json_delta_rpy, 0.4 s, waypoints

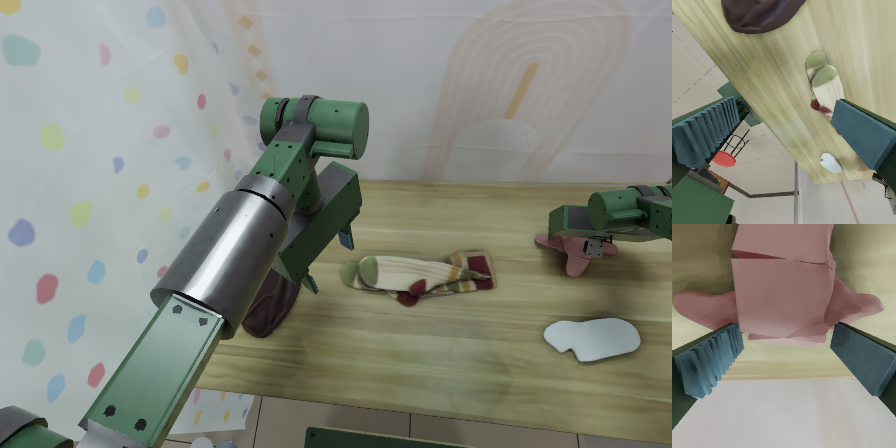R 600 -337 33, 29 -1 -96, 4 100 0, 79. L 431 121 231, -16 -6 -99, 85 -51 -10, 86. Camera 221 16 817, 42 15 -89, 11 -99 -12

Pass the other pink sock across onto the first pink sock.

{"right": {"position": {"x": -1.5, "y": -0.3, "z": 26.9}, "rotation": {"roll": 0.0, "pitch": 4.8, "yaw": -0.1}, "grip": 1.00}}
